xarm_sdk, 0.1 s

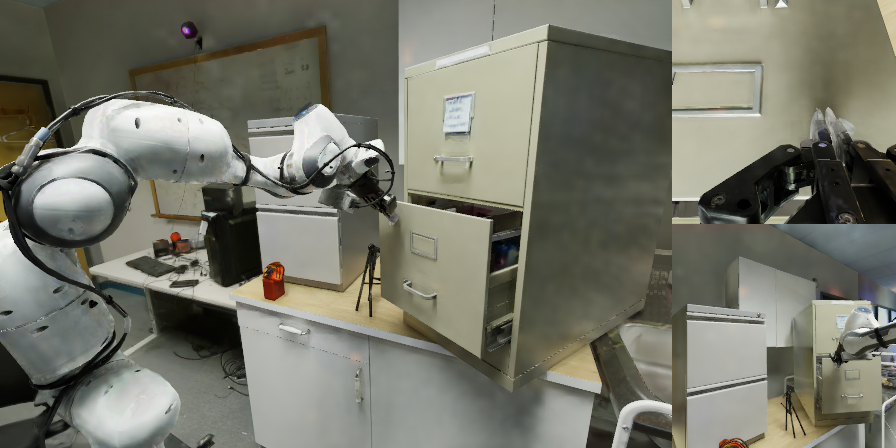R 610 -222 386, 60 -30 -74, 47 88 1, 0. Camera -165 -553 590, 81 53 -24, 54 -84 -5
arm.set_servo_cartesian([610.4, -222.3, 385.6, 178.9, 42.4, 151.5])
arm.set_gripper_position(0)

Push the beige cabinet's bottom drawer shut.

arm.set_servo_cartesian([678.5, -261.6, 396.1, 179.5, 45.8, 151.9])
arm.set_gripper_position(3)
